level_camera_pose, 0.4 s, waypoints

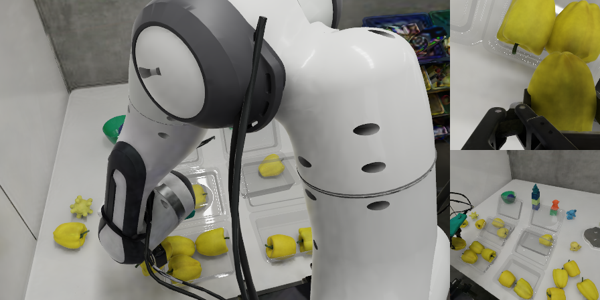R -180 736 440, 0 100 0, 56 0 -83, 66. Camera 860, 0 66 75, 100 0 0
R455684360500600500556500417066

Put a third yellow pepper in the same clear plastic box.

R490680365500600500528500404035
